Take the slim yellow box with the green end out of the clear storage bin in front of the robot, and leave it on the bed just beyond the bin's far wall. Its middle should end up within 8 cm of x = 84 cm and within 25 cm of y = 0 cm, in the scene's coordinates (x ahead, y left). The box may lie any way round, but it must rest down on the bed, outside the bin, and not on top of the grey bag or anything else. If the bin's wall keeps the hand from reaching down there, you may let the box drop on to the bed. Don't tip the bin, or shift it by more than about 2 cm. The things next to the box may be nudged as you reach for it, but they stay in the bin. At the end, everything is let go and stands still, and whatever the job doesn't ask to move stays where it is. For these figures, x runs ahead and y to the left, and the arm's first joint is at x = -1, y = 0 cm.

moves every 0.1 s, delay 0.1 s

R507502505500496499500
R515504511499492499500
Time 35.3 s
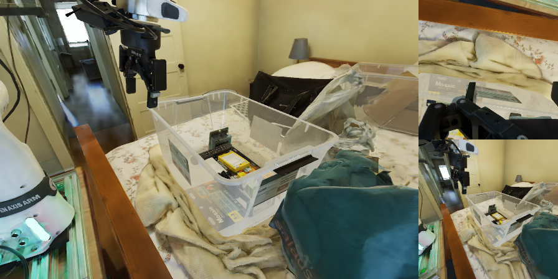C530 R460541365480598500431486571087e363453323

R526507520498486498494
R535510526497482498494
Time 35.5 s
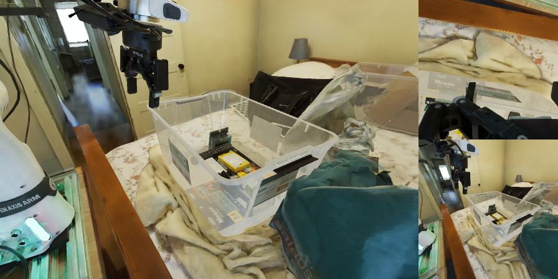C530 R461542367481598500429486569087e364453324

R534510524497483498495
R538511524496481498500
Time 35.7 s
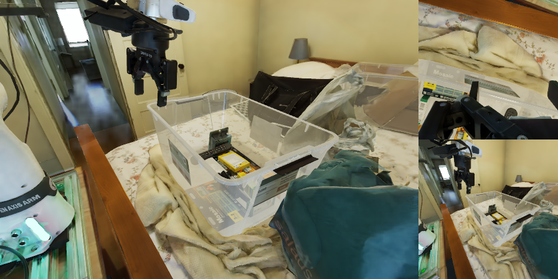C530 R465543371482598498423487563081e369451326

R541511525496480498500
R538508522497481497500
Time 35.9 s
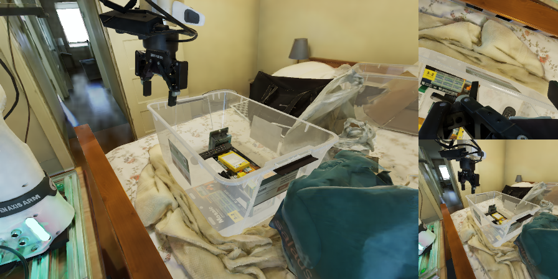C530 R469545374483598495418489556081e374449329

R539509524496480497491
R541510525496479497491
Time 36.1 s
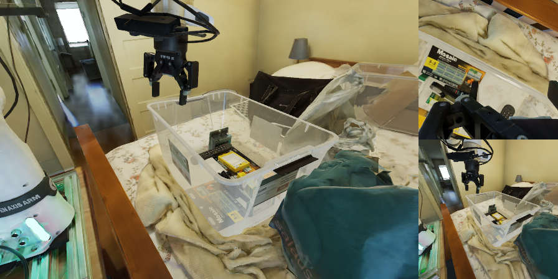C530 R474546378485599493413490549080e380448332

R536509522497481497493
R538511523497480497496
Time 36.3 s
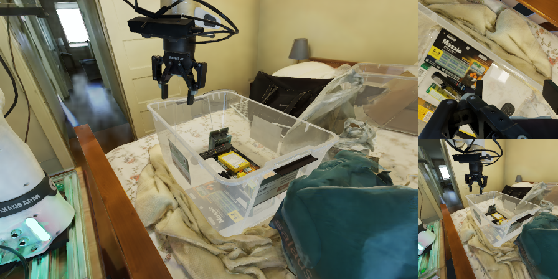C530 R479547381487599490409492540072e384448336

R540514524497479497500
R534512520497482497500
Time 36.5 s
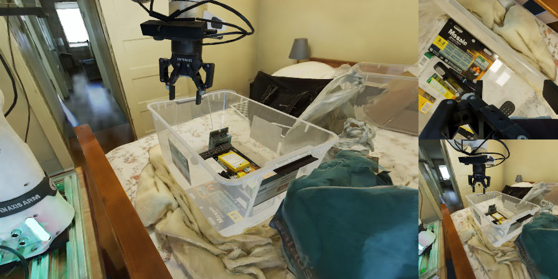C530 R484549385489599488405493532070e389448339

R536515520496480497500
R537518521496478497500
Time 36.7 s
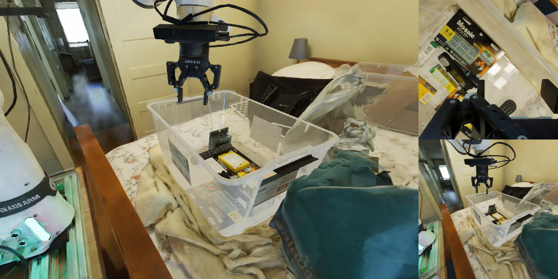C530 R489551388491599486403495523068e393448343

R531514517497482497500
R532519517497480497491
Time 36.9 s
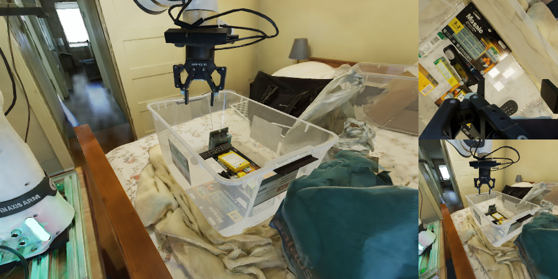C530 R493554390494599484401496514068e397449346

R534522517497478497491
R528518513498482497493
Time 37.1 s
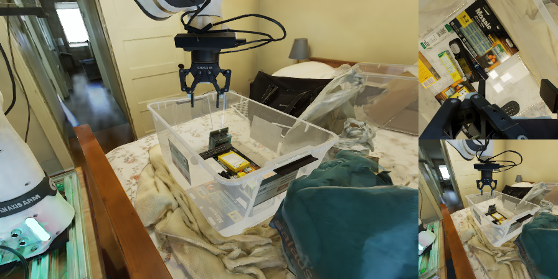C530 R497557393497598483400497505062e400450349

R528523513498485498500
R530527514498487498500
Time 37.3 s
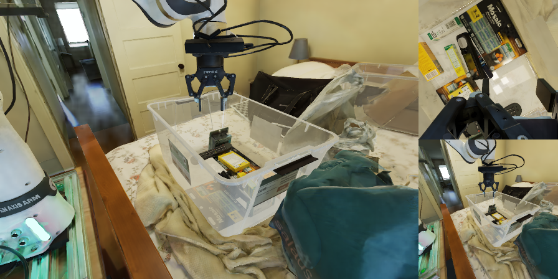C530 R501560395499598482400498496059e404451352

R532530514498488498500
R533536513498488498495
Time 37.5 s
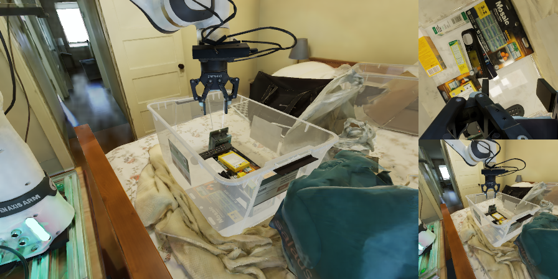C530 R504564396501598481400499491059e407452355

R532540511497489498495
R531543510497490499500
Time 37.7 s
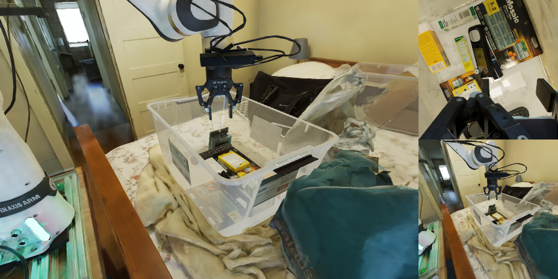C530 R508569398502598481401499486056e411454358

R525532506498492499500
R523533504499492499500
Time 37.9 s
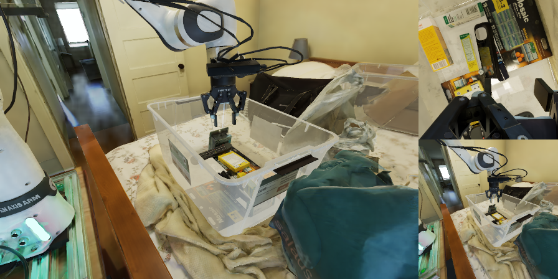C530 R511575400503598479402499482054e415456361

R523534502499492499500
R524539500499491498500
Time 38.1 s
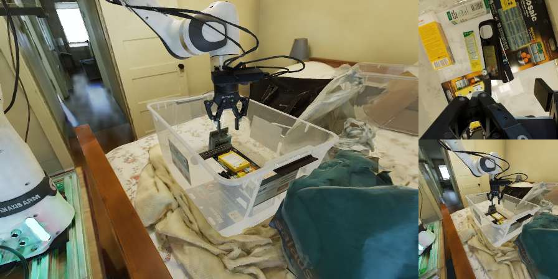C530 R514581401504598479402499479054e419459364

R520531500499493499500
R519534499499493499500
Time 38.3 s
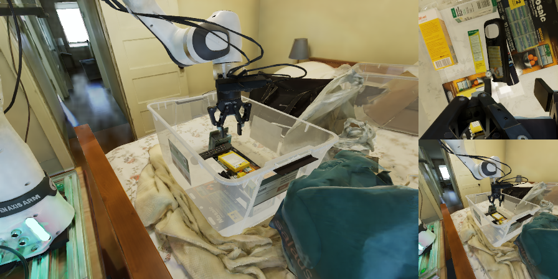C530 R516586401505598479403499476054e422461366

R519536500499492499500
R520538500499492499500
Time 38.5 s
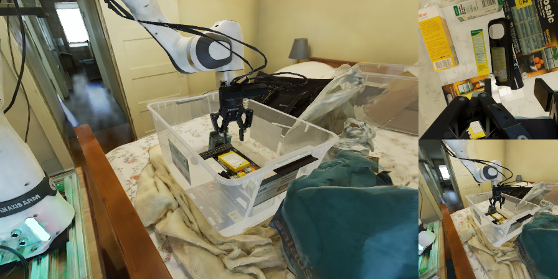C530 R518591400505597478404499473054e425463368

R517532500499493499500
R516530500500494499494
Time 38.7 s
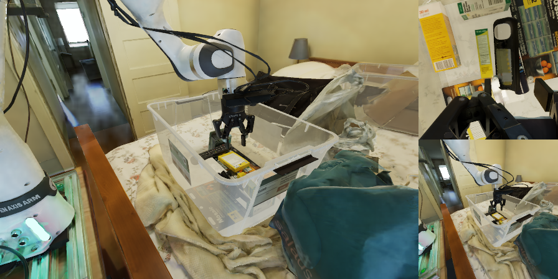C530 R520597400506597477405499470054e428466370

R515525501500494499494
R514521500500494499495
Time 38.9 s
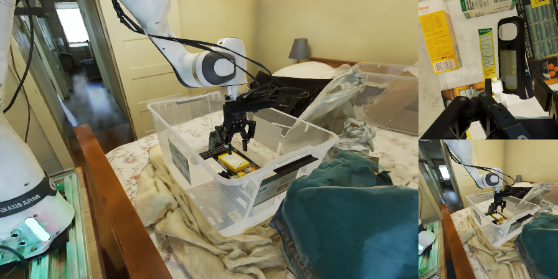C530 R521601400506597477405499468050e431468372

R512518500500495499500
R511515501500495499500
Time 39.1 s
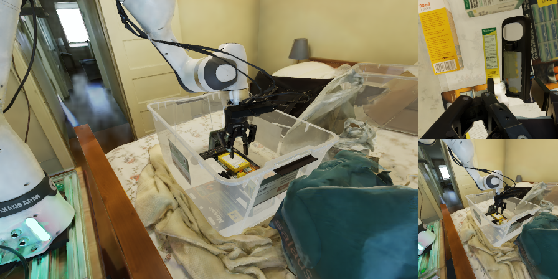C530 R523605400507597477406499466048e432470373

R509513501500496499500
R508511501500496499500
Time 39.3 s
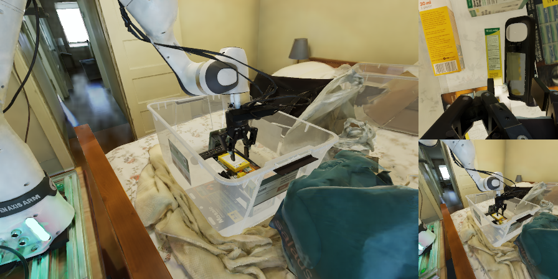C530 R524607400507597477406499465048e434472373

R508510501501496499500
R508509500501496499500
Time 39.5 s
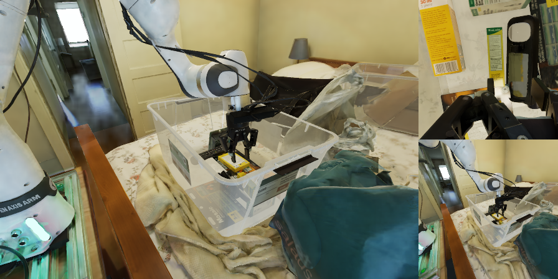C530 R524609400508597476407499464048e435473374

R508509500501497499500
R507506500
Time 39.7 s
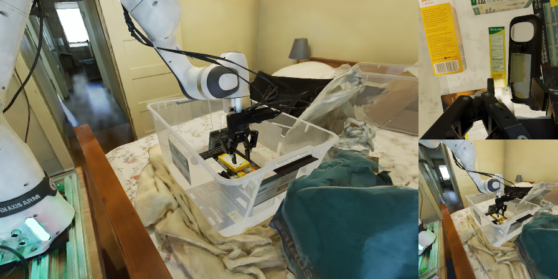C530 R525610400508597477407499463048e435474374

R505504500
R504501501
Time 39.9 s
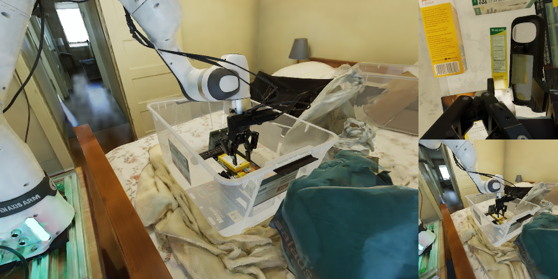C530 R525611400508597477407499463048e436475374

R504500501
R504499501
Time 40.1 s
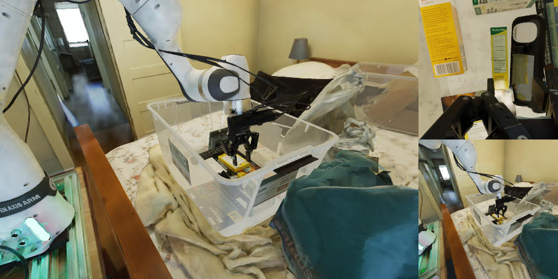C530 R525612400508597477407499463048e436475375

R504499500
R503500500
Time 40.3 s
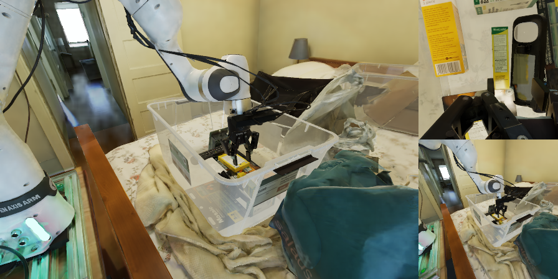C530 R526611400509597477407499463048e436475374

hold
hold
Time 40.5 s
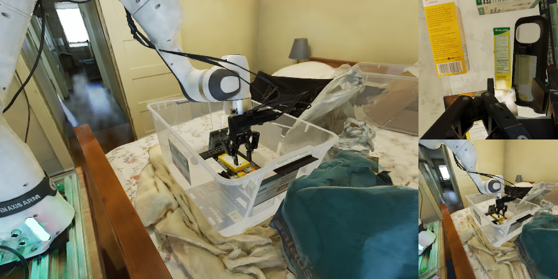C530 R526611400509597477408500462048e437475374

hold
hold
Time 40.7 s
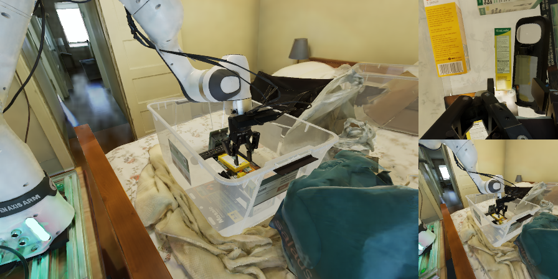C530 R527611400509597478408500462048e437475374

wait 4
R503507498
R506514496500499500500
R510526494
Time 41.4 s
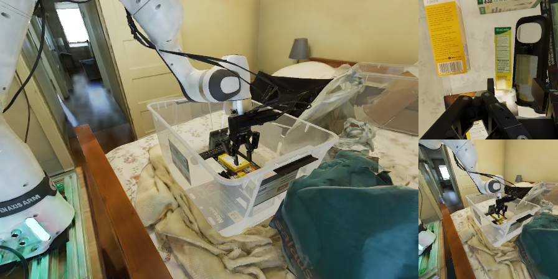C530 R526612400509597478408500461048e437475374

R514534491500498500500
R513538490
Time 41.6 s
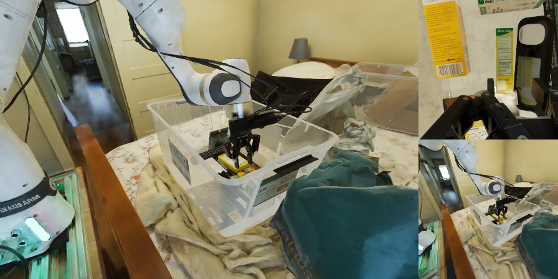C530 R527615399509597478408500461048e439477374

R511536490
R508531491
